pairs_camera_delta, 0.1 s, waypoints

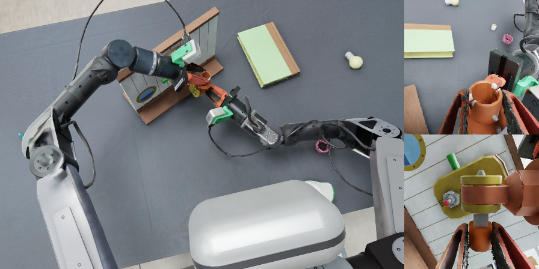R 19 -137 927, -77 -63 10, 31 -51 -80, 18. L 1 -154 854, 84 11 54, 18 87 -46, 29. Camera 1029, 0 -27 -96

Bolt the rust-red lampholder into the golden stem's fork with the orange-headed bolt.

R: position x=+1 y=+0 z=+0 rotation rx=+0.1 ry=+0.2 rz=-0.1 grip=-18 | L: position x=+0 y=+0 z=+1 rotation rx=+1.2 ry=-0.8 rz=+0.9 grip=-20
